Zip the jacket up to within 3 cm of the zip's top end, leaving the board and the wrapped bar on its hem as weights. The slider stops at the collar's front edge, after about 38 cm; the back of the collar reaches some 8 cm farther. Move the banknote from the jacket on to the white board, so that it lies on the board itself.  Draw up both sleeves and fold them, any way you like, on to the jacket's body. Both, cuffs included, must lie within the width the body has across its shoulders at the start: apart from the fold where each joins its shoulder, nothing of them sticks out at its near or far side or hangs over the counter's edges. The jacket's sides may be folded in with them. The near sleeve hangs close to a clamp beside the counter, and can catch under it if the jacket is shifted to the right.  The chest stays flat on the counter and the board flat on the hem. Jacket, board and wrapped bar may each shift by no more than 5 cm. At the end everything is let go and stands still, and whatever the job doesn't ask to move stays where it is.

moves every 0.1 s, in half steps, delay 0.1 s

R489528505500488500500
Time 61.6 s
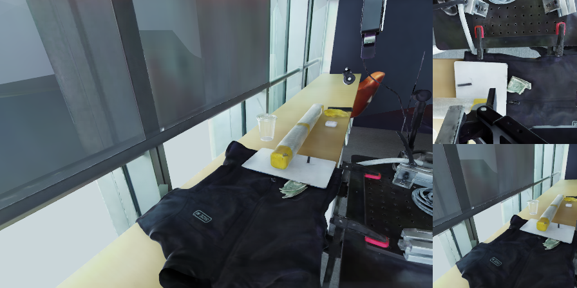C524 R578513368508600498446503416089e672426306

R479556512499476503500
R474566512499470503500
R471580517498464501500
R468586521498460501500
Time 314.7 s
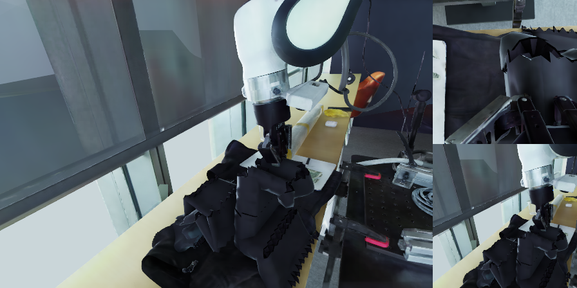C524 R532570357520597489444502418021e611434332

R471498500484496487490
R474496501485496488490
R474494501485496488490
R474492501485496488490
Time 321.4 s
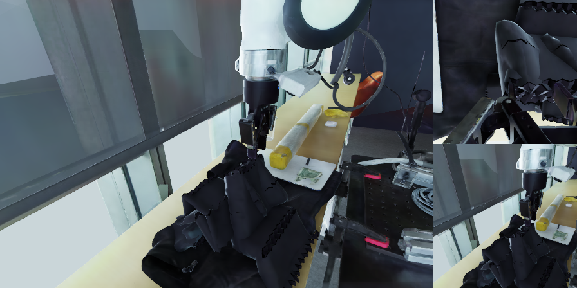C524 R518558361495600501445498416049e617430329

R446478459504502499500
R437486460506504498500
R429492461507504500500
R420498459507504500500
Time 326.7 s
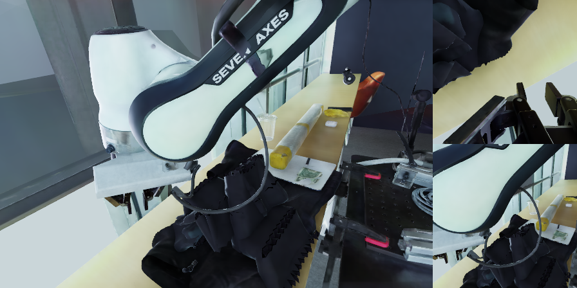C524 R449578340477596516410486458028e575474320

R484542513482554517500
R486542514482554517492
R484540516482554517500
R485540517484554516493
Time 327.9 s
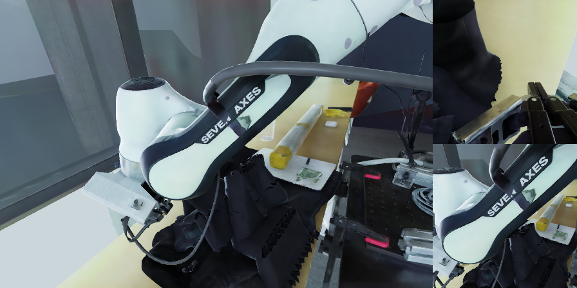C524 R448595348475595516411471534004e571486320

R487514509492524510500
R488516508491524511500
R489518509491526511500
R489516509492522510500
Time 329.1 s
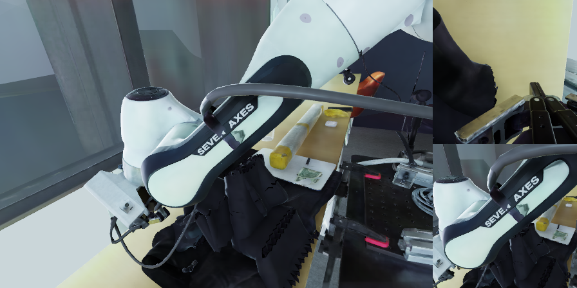C524 R446598350473595515421469552000e571491320

hold
hold
hold
hold
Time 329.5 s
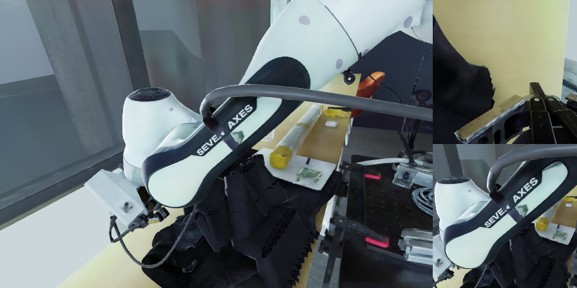C524 R446598350471595515422468553000e571491320

hold
R507514496501498497500
R510528493499498496500
R513542491498498494500
R514550488497498492500
R513548487496498493500
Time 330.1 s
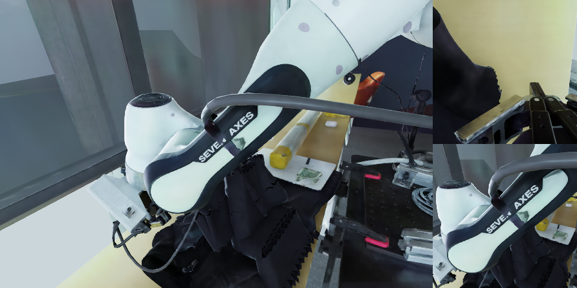C524 R447602349473595515421469553000e570493319

R511542483496500493500
R514528481494500494500
R514516478494500494500
R518504476494500494500
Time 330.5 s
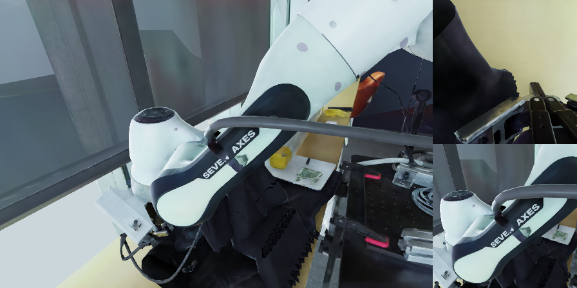C524 R449608348475596515420471553000e570496319

R524504472494500494500
R531504470493500493500
R537504468493500493500
R538504467493500493500
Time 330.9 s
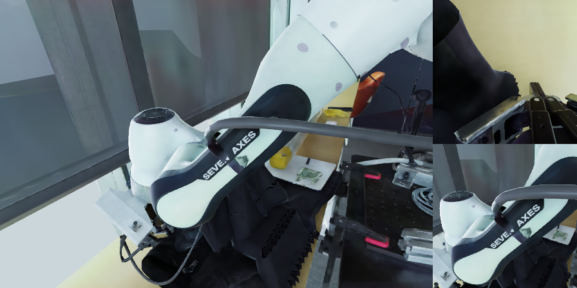C524 R450608348475596514420472553000e570495319

R543504467493500493500
R544504466492500491500
R546504465492500491500
R542504470494500492500
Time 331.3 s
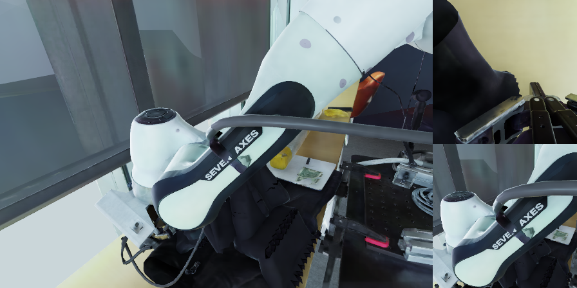C524 R451608346476596514420472553000e570494318

R539504472494498492500
R535504477494498492500
R532504479494500494500
R530504480494500494500
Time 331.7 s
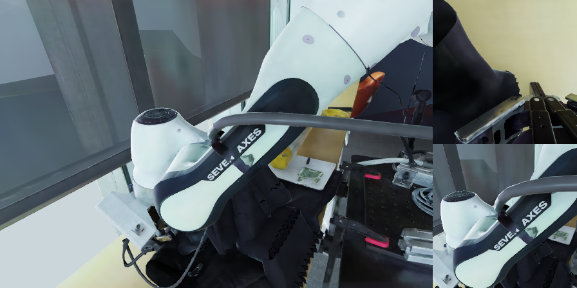C524 R452608345477596514420473553000e571492317

R530504480494500494500
R529504483496500493500
R526504488496498493500
R518504495
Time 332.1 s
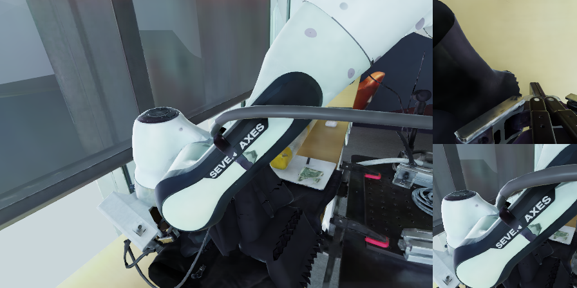C524 R454608343478597512420475554000e571490317

R510504501
R504504507
R501504509
R499504510
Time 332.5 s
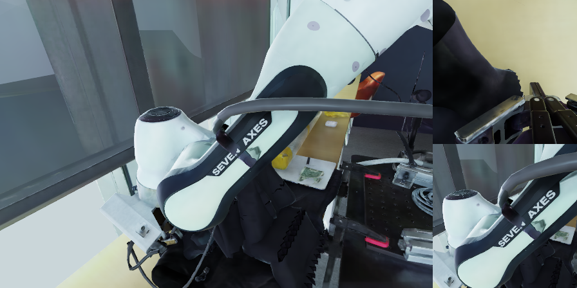C524 R456608342479597511419477554000e571488317

R498504508
R497502507
R496502505
R496502501
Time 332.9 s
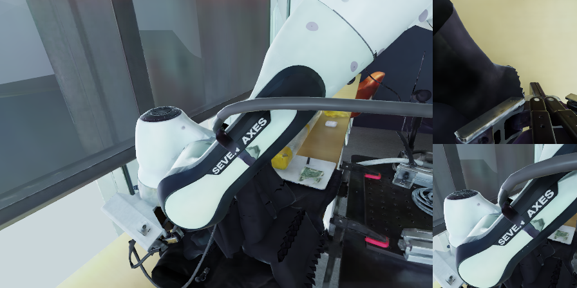C524 R457609343479597511419477554000e571488317

R496500501
R493500500
R493500500
R493500500
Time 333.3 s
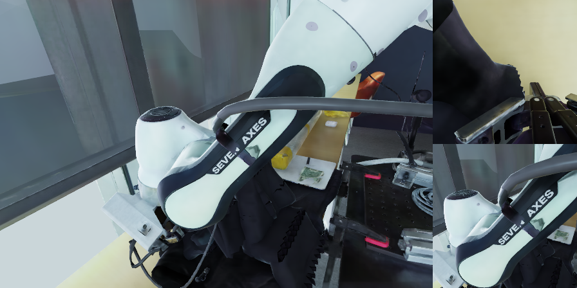C524 R457609343480597511418477553000e571488317

R493502500
R493502500
R493502500
R481480503502502503500
R468458509503502508500
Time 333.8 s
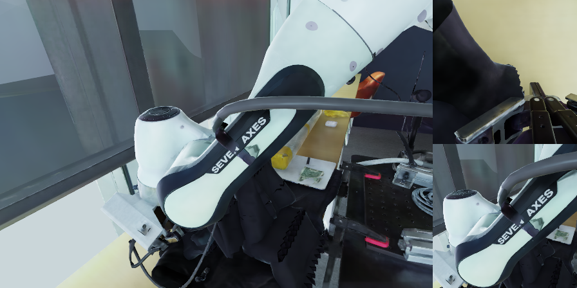C524 R457608343480597511418478553000e571489317

R462434511504496507500
R461414514507492507500
R477390506511478502500
R494370499512464497500
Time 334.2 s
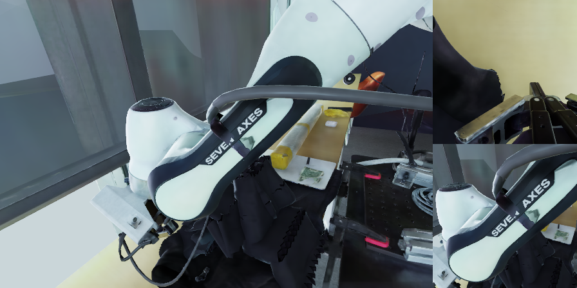C524 R451602343477597512417474550000e571488318

R508356490513454494500
R519350485513450491500
R534354480513448491500
R544360476513446491500
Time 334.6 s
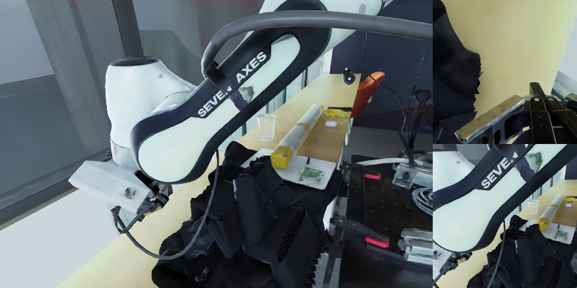C524 R448582342475596513407473526000e574477318

R560378479509446489514
R573392483506446487507
R587408490499446484516
R594418497495446482508
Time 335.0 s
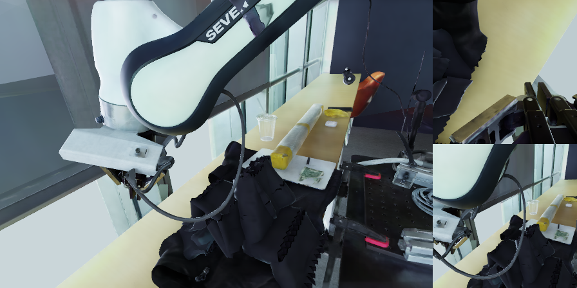C524 R452567340477597512403476502011e579467319

R600424503495446482520
R604426505493446483512
R608428503493444483522
R608430500493444483512
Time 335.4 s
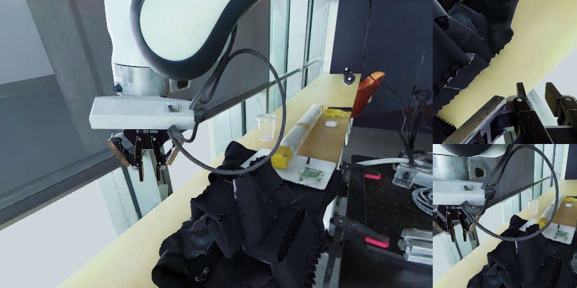C524 R462558341484599504404485476030e585456323

R608432500493446483522
R605432500493446483514
R605434500493446483523
R604434501494446484516
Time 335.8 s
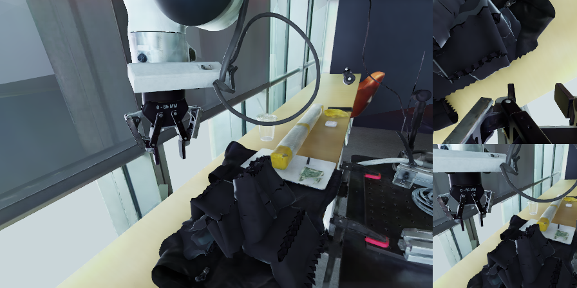C524 R473549342493600498413493451052e592448326

R603436504494446484523
R602436505494446484517
R600436506494446484520
R600436506494446484512
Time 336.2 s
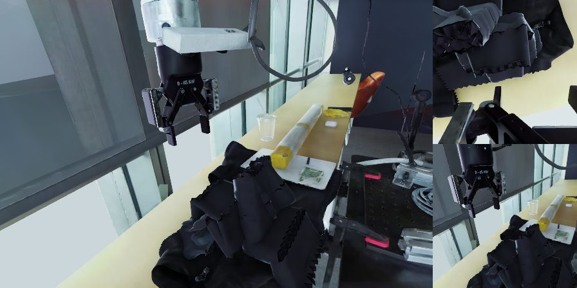C524 R485540343503600494430498429077e598442328

R574454503496462491511
R552474502499478496500
R533490500500490500500
R525500498
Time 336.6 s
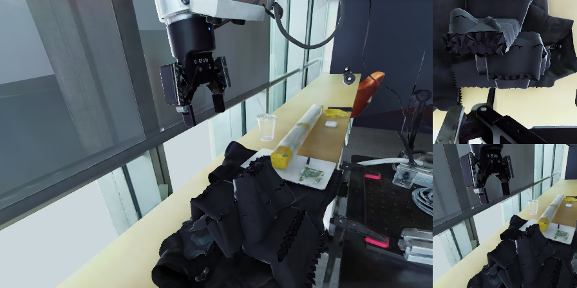C524 R493533344510599494444500417089e602439328

R522500497
R519498499
R514496500
R510496501
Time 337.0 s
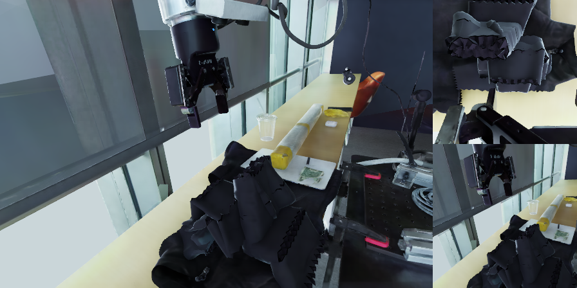C524 R496533344511599493445500416089e604438328

R504498502
hold
R497502502
R494502502
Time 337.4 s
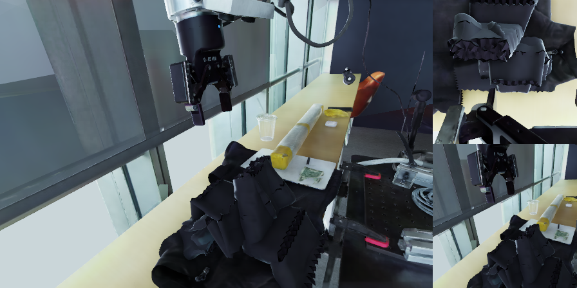C524 R497533344510599494445500416089e605436328

R494502502
R494502502
R496502501
R496502501
R496502501
R496502501
R496502501
R496502501
R496502501
R496502501
R496500501
R496500501
R496498501
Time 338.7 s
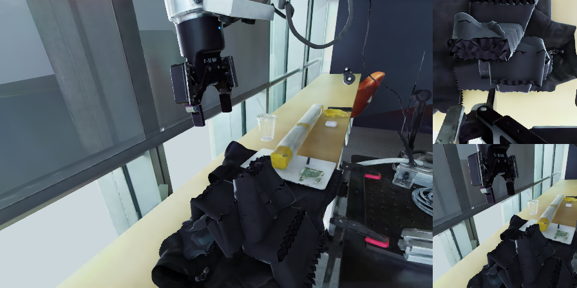C524 R497533344509599494445500416089e605437328

R496498501
hold
hold
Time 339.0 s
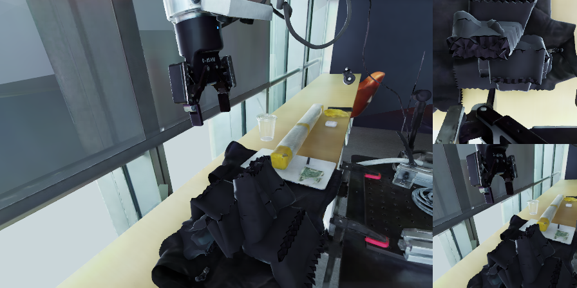C524 R496533344509599494445500416089e605437328

done
